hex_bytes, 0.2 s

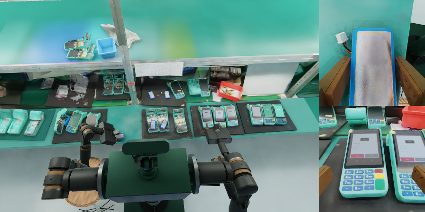R 361 1094 542, -6 36 93, 100 0 6, 72. L -275 1160 484, 53 83 14, 27 -1 -96, 36. Camera 1179, 0 85 53, 100 0 0

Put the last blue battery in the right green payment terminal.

80080080080080080000C8AA809729800800800A42
